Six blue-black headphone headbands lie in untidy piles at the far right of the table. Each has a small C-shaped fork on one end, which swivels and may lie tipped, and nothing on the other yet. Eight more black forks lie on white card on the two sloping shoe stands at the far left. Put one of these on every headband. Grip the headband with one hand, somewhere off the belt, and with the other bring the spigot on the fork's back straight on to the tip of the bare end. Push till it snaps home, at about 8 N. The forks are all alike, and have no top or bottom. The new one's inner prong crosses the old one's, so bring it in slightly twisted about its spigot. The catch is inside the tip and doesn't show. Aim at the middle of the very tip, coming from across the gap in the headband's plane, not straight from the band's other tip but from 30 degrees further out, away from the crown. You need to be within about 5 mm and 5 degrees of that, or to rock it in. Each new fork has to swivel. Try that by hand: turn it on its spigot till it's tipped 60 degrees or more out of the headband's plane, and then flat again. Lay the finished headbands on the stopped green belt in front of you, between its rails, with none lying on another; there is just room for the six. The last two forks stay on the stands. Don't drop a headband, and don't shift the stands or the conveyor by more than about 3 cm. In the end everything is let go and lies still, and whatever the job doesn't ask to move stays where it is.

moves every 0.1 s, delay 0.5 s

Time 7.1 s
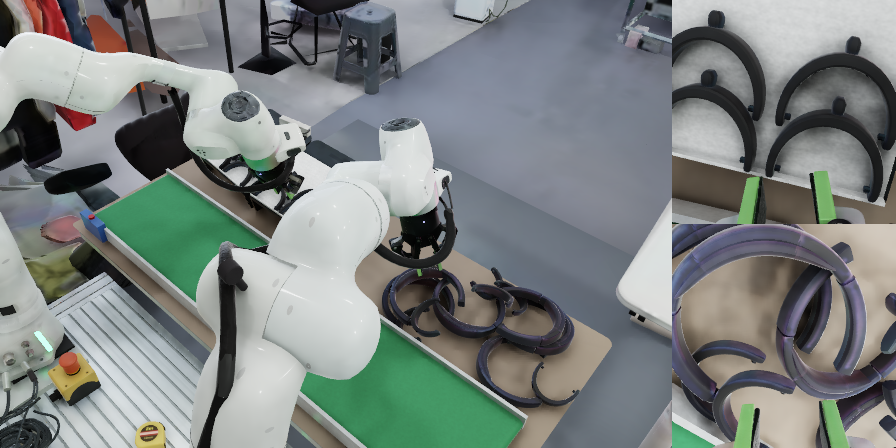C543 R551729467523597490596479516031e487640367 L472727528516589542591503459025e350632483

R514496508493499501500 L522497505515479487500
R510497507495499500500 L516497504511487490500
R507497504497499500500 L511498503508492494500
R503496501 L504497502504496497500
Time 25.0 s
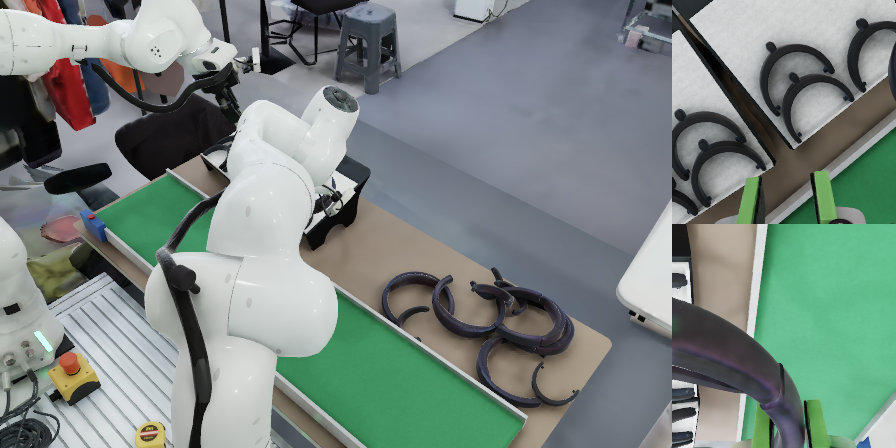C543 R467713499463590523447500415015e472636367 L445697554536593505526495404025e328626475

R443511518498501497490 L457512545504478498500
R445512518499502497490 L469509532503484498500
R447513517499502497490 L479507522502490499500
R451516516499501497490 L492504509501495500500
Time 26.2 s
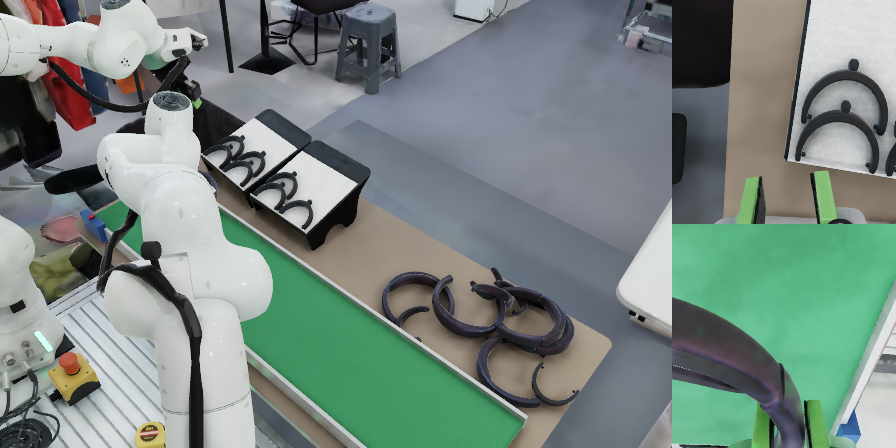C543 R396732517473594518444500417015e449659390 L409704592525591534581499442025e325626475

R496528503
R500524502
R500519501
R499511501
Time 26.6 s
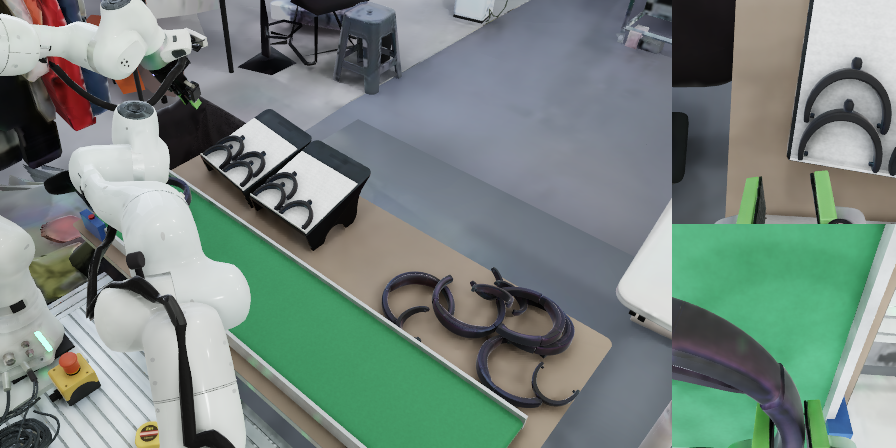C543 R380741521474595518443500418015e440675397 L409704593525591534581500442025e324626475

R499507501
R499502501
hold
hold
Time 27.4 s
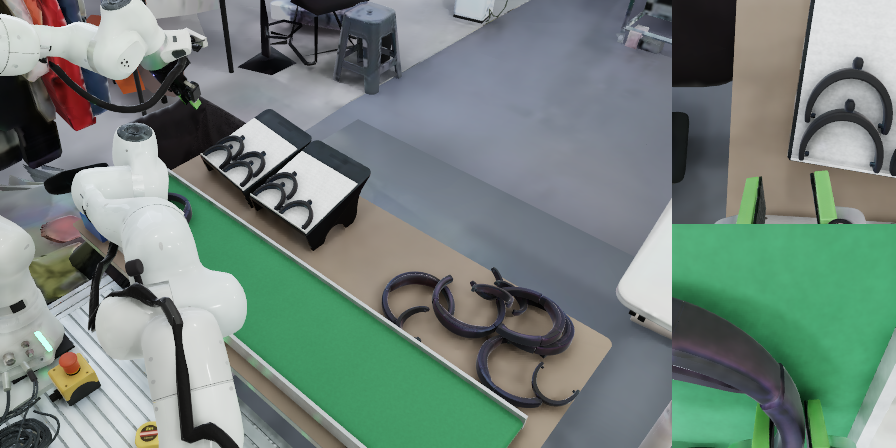C543 R378754522476595518443501418015e438682399 L409705593525591534581500442025e325626475

R500500500500500500508
R501493499
R502486499
R508474496 L503501498501498500500
R513468493 L506503497501497500500
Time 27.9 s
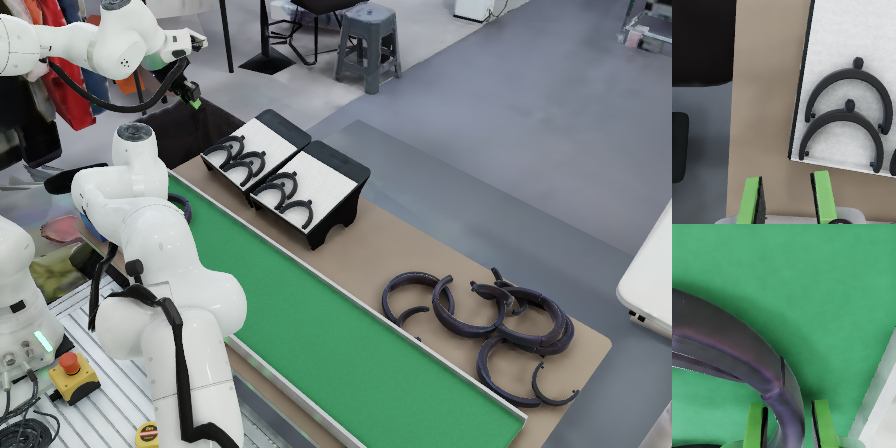C543 R378753522476595518443501418026e438682399 L409705593525591534581500442025e325626475

R527472487 L512506493503494499500
R537480483499499501500 L515508492504491498500
R549488480500498501500 L519511490505489498500
R554488478 L520511489506487497500
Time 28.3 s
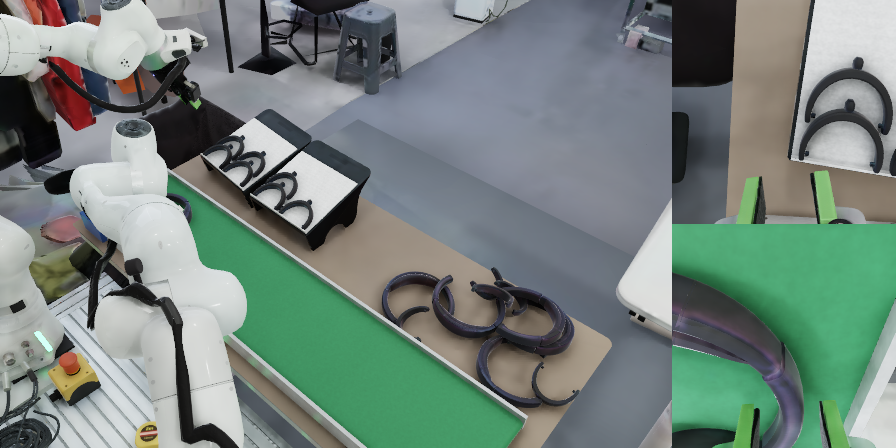C543 R379749522476595518443501418031e439679398 L409705593525591535582500442025e325626475

R556488475500498501500 L520511490507488497500
R556487474 L519511490506489497500
R557487475501498502500 L518510491505489496500
R557487475 L519509492506489496500
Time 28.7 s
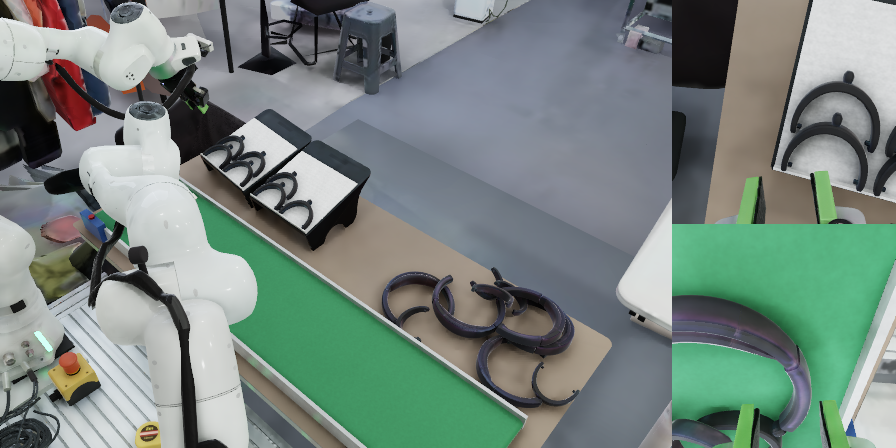C543 R391738518476595517443501418031e445664393 L414707590523588541587500452025e326626475

R557488475501498501500 L519510491506489496500
R557488476500498501500 L518509492506489496500
R556491476500498501500 L518508493506490496500
R558493476500498501500 L519509492507490496500
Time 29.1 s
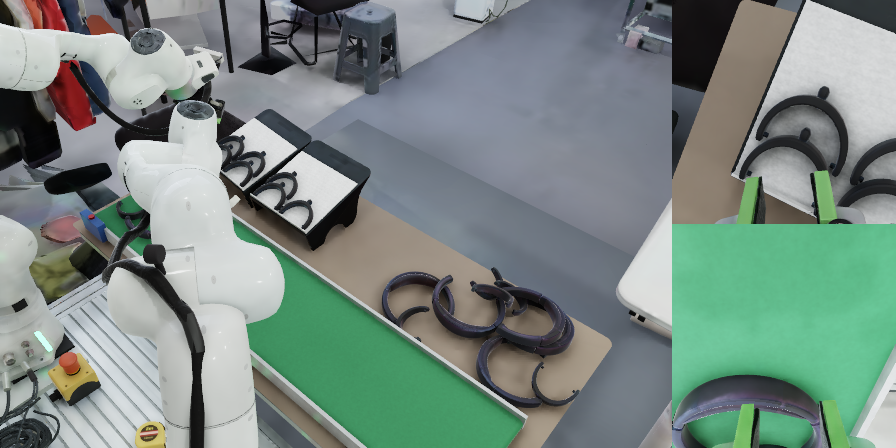C543 R416732508474595517445500416031e456648382 L423712585519584551595499468025e329626474

R557498475500498501500 L520510491507490495500
R557500475500497502500 L521510491507489494500
R558500475 L522510491508489493500
R559500476500498501500 L524511489509489493500
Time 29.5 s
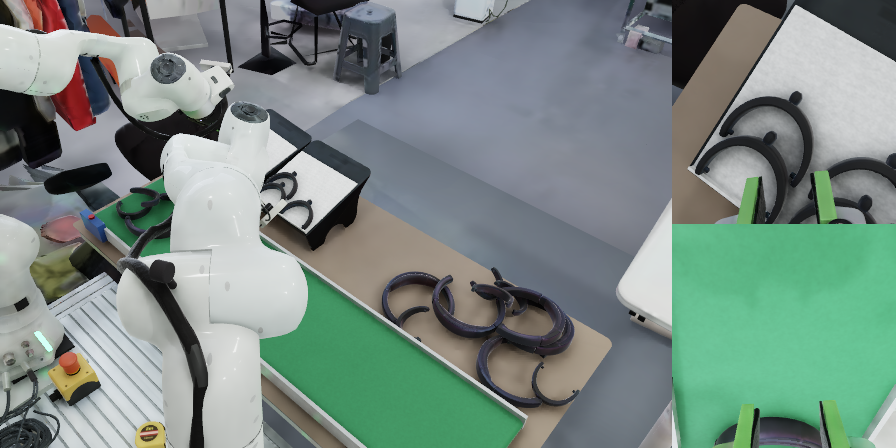C543 R441727498473595517447501415031e464638370 L431716581515578561598494483025e333627477

R557499476 L522510490508490493500
R556500476500498501500 L519508492507491494500
R557500476501497501500 L513505496505494496500
R558500476 L509503496504496497500
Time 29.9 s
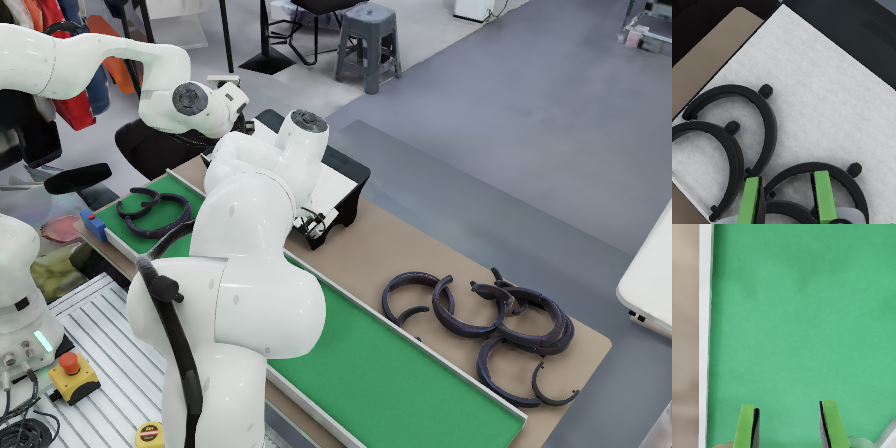C543 R467726488471594517450500413031e470634362 L439721577512571570599486497025e337628482

R558500477500498502500 L503500499502498498500
R557499477
R559499479500498501500
R558500479500497501500
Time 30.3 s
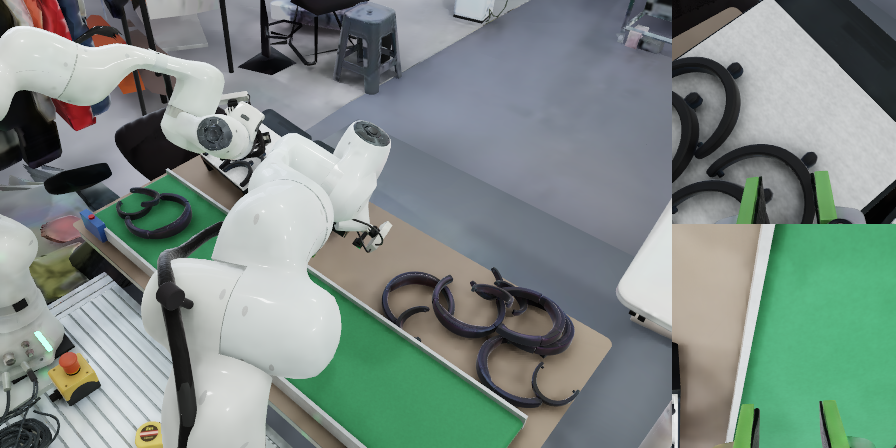C543 R493726478470594517452500412031e475632358 L448725572508562578597476509025e343631488

R558500478
R559500479500498501500
R559500479501498501500
R558499479501498502500
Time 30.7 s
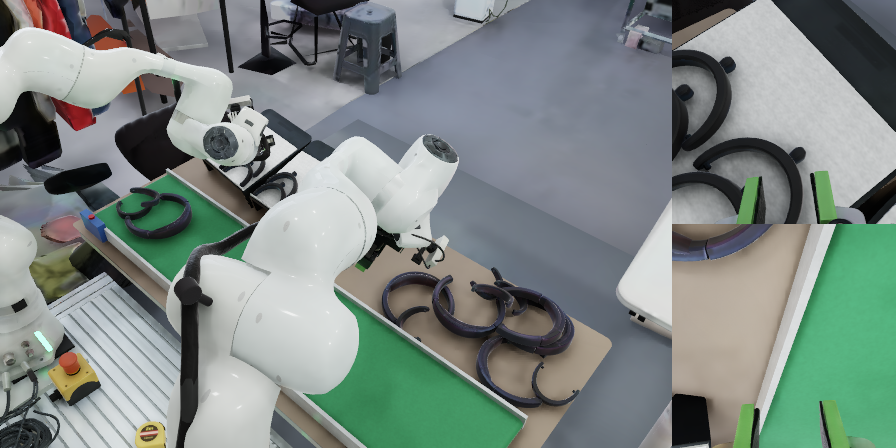C543 R519725467468593517454500411031e480633357 L449726572507560580596474510025e344631489

R559499479500498502500
R559499479500497501500
R559500480
R559499479500498502500
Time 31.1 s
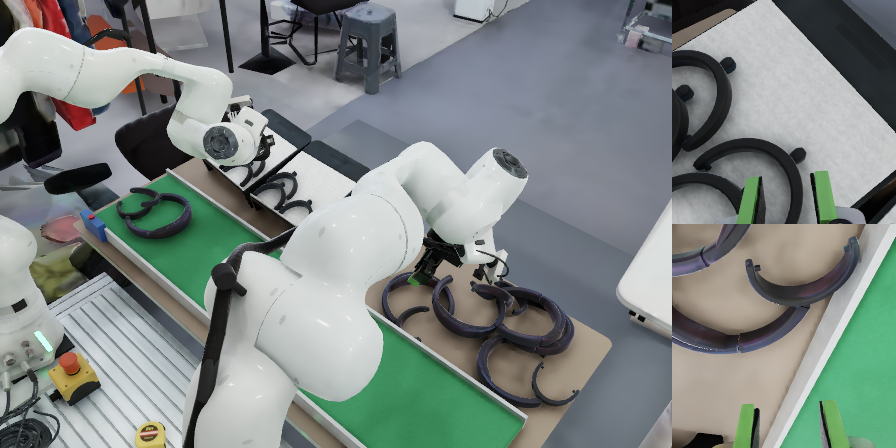C543 R544726457467593516456500410031e489636360 L449726572507560580596474511025e344631489

R555499480500498502500
R551499482
R534499490500498501500
R521498494
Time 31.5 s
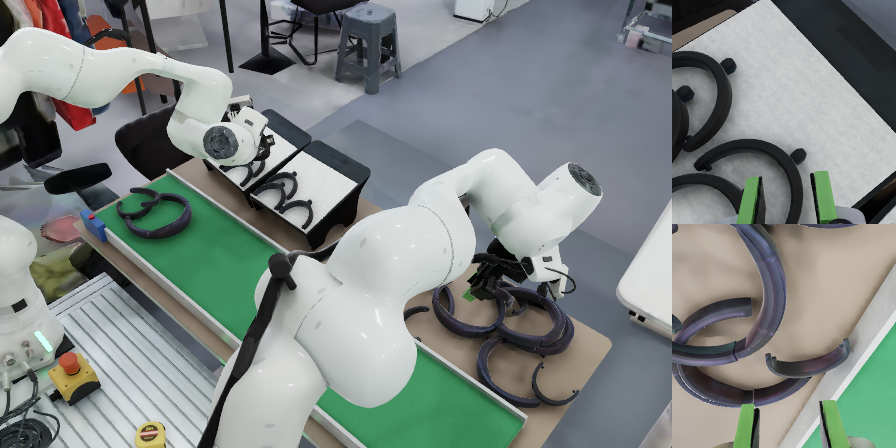C543 R570726447466593516459501409031e501644363 L449725572507560580596474511025e344631489

R509498499
R502499500
hold
hold
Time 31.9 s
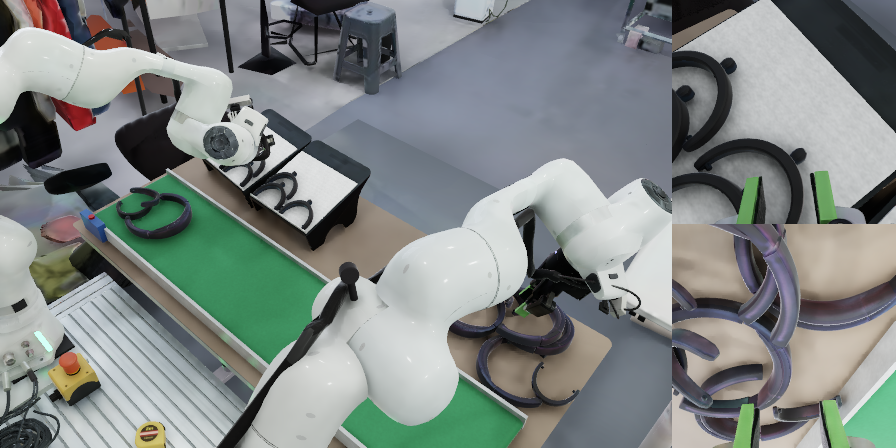C543 R592726439464592516461500408031e515656366 L449725572507560580596474511025e344631489

hold
hold
R499507499 L502504502
R499515499501500499500 L503508503
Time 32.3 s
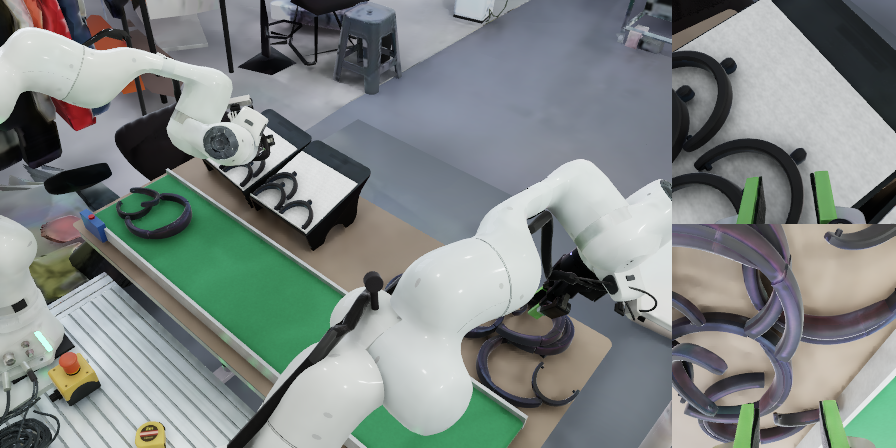C543 R596726438463592515462500407031e520662366 L449725572507560580596474511025e344631489

R498529499 L506515506499499500500
R496537498501500498500 L507519509
R495539499 L508518509
R495535500 L507516507
R495525500 L506513506
R496520501 L506513506
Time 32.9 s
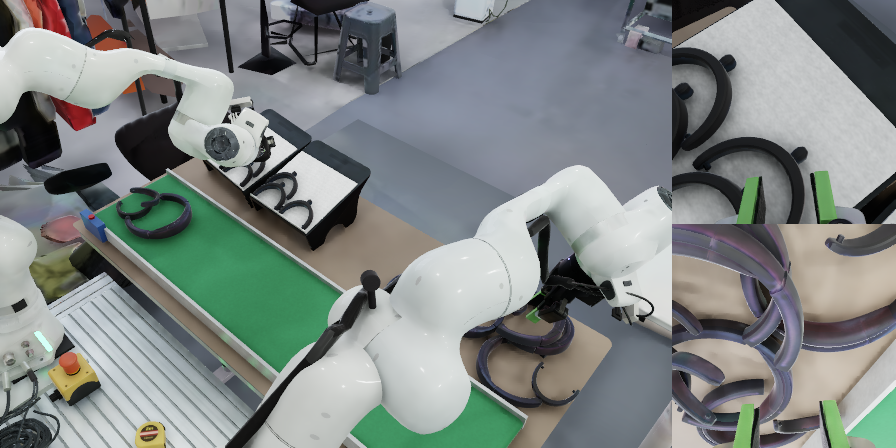C543 R596730437463592516462501408031e519661366 L449728572507560580596474511025e345632491

R497513501 L504510505
R499508501 L504507503
R500503500 L502502502
L502501501
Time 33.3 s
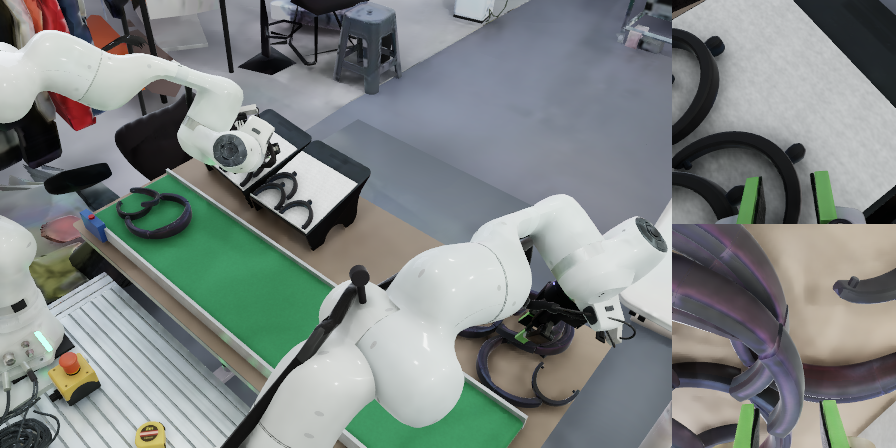C543 R593745437464592516462501408031e516659367 L452735575506561579596475512025e349635497

hold
hold
hold
hold
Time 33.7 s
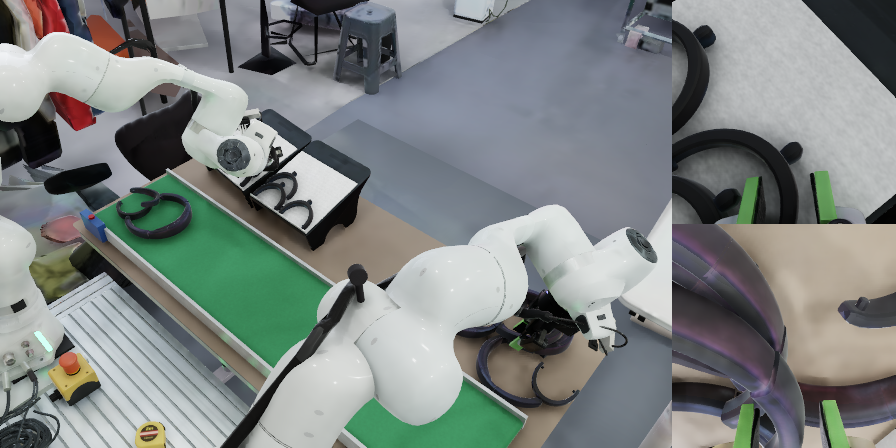C543 R592750437465592516462502408031e516659367 L453738577506561579596475512025e351637500

hold
hold
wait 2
R500500500501500500469 L500500500500500500474
R500499500501500500469 L500500500500500500474
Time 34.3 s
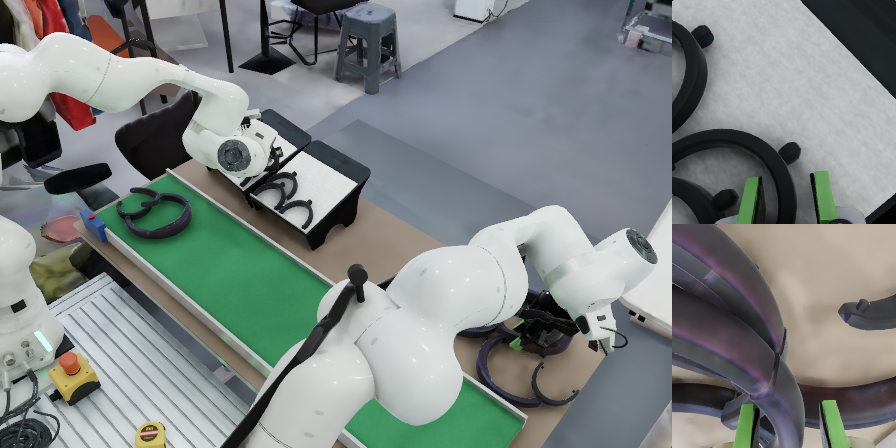C543 R592750437465592516462502408031e516659367 L453738577506561579596474512025e351637500

R500499500500500500472 L500500500500500500478
R500499501500500500481 L500500500500500500486
R500500500500500500485 L500500499500500500486
R501500500500500500485 L500500499500500500486
R501495500500500500485 L499496499
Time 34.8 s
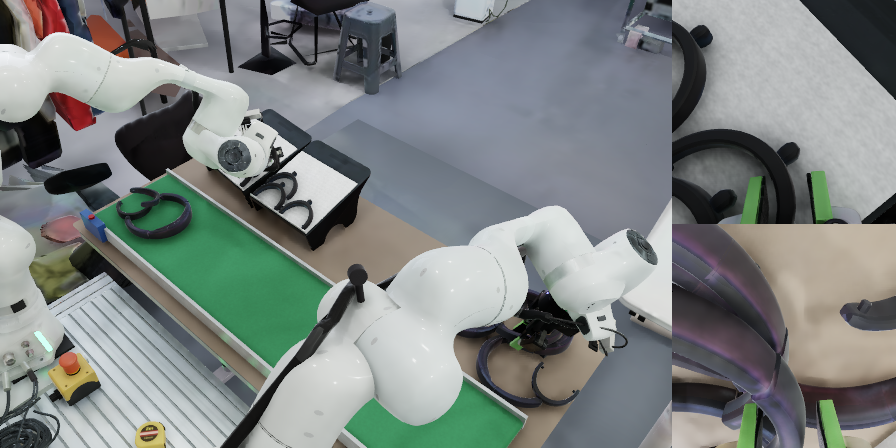C543 R592750437465592517462503408023e516659367 L453738577506560579596474512018e351637500

R500490500 L497492499
R499477500 L496481495499501501490
R498468500 L495475490498503503490
R492461504 L496469483495507507490
R485462507499501501490 L498470478493510511490
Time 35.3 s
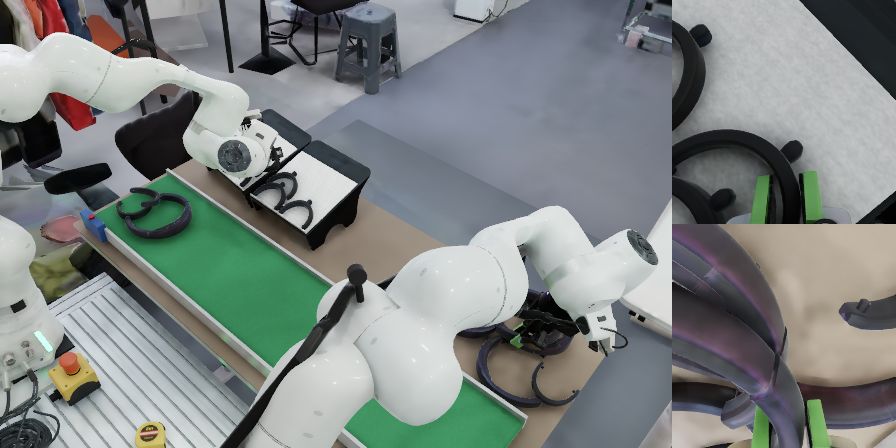C543 R592750437465592517462503408015e516658367 L453738577506560579596474512013e351637500

R475463513 L502469475491514512490
R469463517500501500490 L503470473490516513490
R461469521501503500490 L503471473490517513490
R456476522501503501490 L503471473490518513490
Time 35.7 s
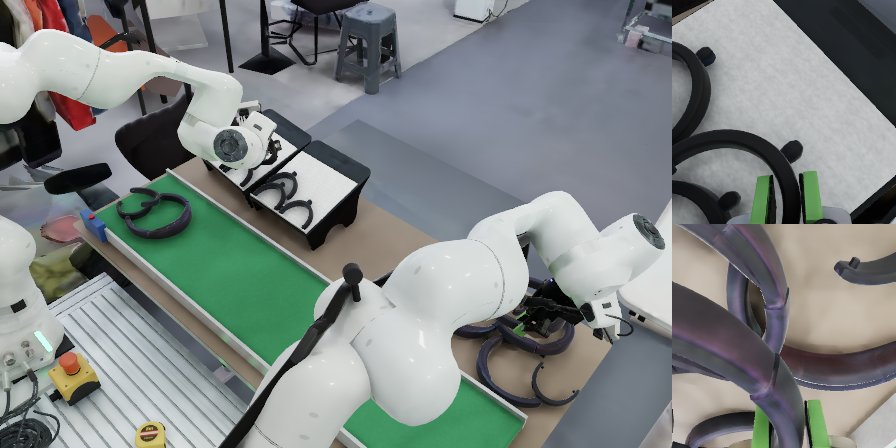C543 R592740438465592518462503408015e514656366 L453730574507562578597478508013e348634495

R451486527501503501490 L505472471490519512490
R449491530501504501490 L504473471490520512490
R447493530502504501490 L504479469490523512490
R447492529502504502490 L505484468489525512490
